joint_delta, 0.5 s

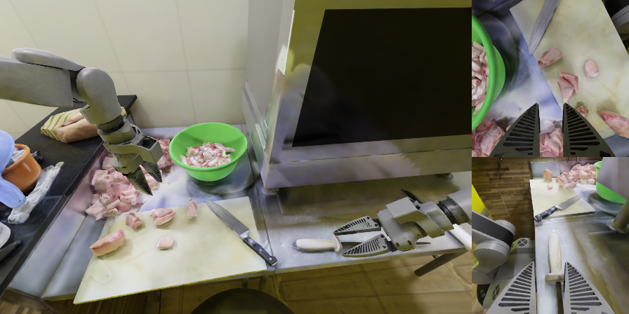R joints -85 -81 7 -90 36 20 71, 315 -286 62, 1 75 -66, 100 -2 -1, 53. L joints -87 67 154 -119 -19 20 -57, 458 298 151, 8 -8 -99, -95 28 -10, 44. Base. Camera 59 27 625, 75 1 -66, 1 -100 0

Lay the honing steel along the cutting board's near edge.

R558521472503487486518501 L500500500500500500500501 B500500500
